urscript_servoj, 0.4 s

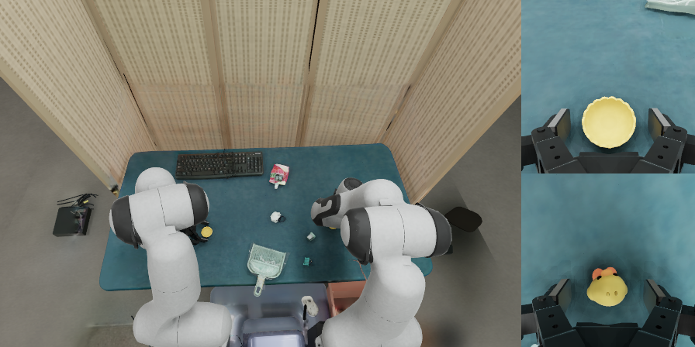R joints 9 17 -9 -145 8 161 -32, 457 -262 27, 0 -1 -100, -34 -94 1, 64. L joints 1 26 26 -138 -65 115 120, 394 300 22, 8 -74 -67, -99 -10 0, 70. Camera -89 45 1193, 57 2 -82, 5 -100 1
servoj([0.1605, 0.2927, -0.1644, -2.5273, 0.1332, 2.8107, -0.5663]) # right
rq_move(63) # right
servoj([0.0161, 0.4622, 0.4540, -2.4109, -1.1347, 2.0063, 2.0949]) # left
rq_move(46) # left

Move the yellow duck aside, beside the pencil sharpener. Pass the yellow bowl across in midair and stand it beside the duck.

servoj([0.1627, 0.2826, -0.1675, -2.5352, 0.1284, 2.8075, -0.5646]) # right
servoj([0.0158, 0.4563, 0.4547, -2.4137, -1.1338, 2.0042, 2.0935]) # left
rq_move(45) # left
